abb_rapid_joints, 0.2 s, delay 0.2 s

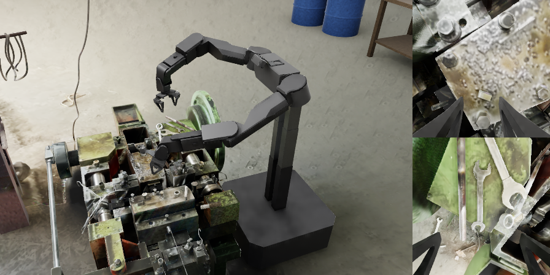R joints -98 38 115 -68 -1 74 -22, 504 -285 124, -8 15 -99, 86 52 0, 99. L joints 66 -4 -68 28 59 -7 -56, 672 95 3, 33 -16 -93, -46 -89 -1, 45. Camera 871 1506 1155, -26 -78 -56, -95 32 0
T_ROB_R: MoveAbsJ [-98.1,38.2,114.9,-67.6,-1.5,73.7,-21.9], vmax, fine, tool0;
T_ROB_R: g_MoveTo 99.4;
T_ROB_L: MoveAbsJ [66.1,-4.2,-68.0,27.7,59.1,-7.0,-55.9], vmax, fine, tool0;
T_ROB_L: g_MoveTo 45.1;

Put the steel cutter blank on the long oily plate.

T_ROB_R: g_MoveTo 99.9;
T_ROB_L: MoveAbsJ [64.6,-13.0,-64.2,47.1,59.5,13.6,-60.0], vmax, fine, tool0;
T_ROB_L: g_MoveTo 33.8;
